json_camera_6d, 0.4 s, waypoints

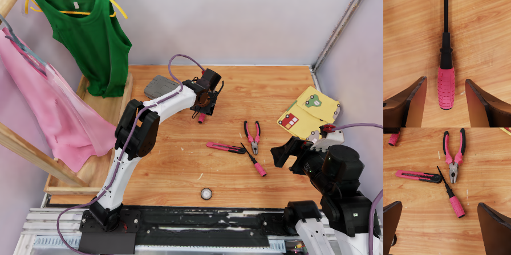R 291 74 697, -14 -53 83, 95 17 27, 88. L 50 -73 984, 17 1 98, 95 28 -17, 45. Camera 854, -2 -51 -86
{"right": {"position": [0.291, 0.074, 0.697], "rotation": [0.284, -0.828, -0.483, 0.948, 0.169, 0.269], "gripper": 0.088}, "left": {"position": [0.050, -0.073, 0.984], "rotation": [0.272, -0.961, -0.041, 0.946, 0.275, -0.170], "gripper": 0.045}}

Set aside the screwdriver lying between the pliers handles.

{"right": {"position": [0.291, 0.074, 0.697], "rotation": [0.284, -0.828, -0.483, 0.948, 0.168, 0.269], "gripper": 0.088}, "left": {"position": [0.050, -0.060, 1.007], "rotation": [0.274, -0.960, -0.054, 0.943, 0.279, -0.179], "gripper": 0.044}}
